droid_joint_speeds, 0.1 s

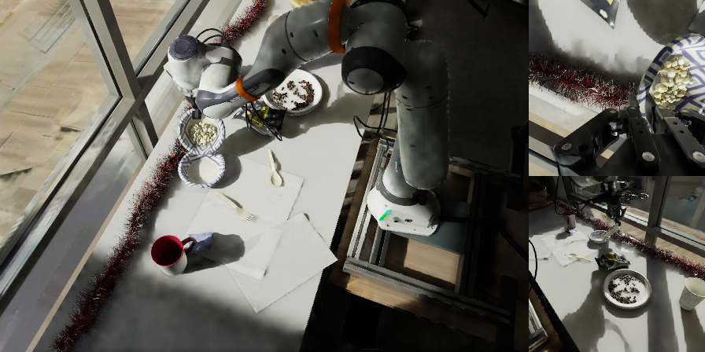R joints 12 19 -10 -111 -16 135 -7, 642 -19 149, 11 -24 -96, -35 90 -26, 14. Camera 163 713 1179, 17 -48 -86, -94 -35 1

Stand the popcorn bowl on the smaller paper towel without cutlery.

[0.46, -0.05, -0.15, -0.10, -0.86, -0.16, 0.88, 0.85]
